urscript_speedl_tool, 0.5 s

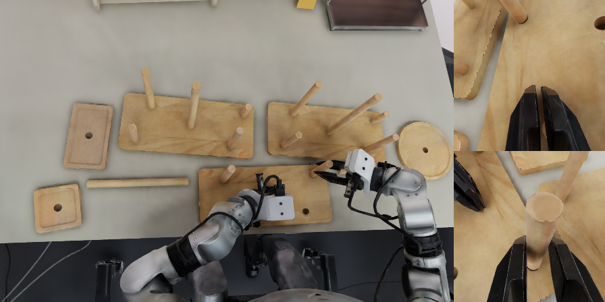R 314 641 144, -75 59 29, 36 0 93, 15. L 222 680 99, 72 58 39, 20 37 -91, 3. Camera 704, 15 95 26, 99 -16 0

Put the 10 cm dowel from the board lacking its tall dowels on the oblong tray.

speedl(in_tool([0.035, 0.006, -0.018, 0.00, 0.02, 0.00]), a=5) # right
rq_move(255) # right
speedl(in_tool([0.036, -0.021, -0.007, 0.06, 0.11, 0.07]), a=5) # left
rq_move(194) # left
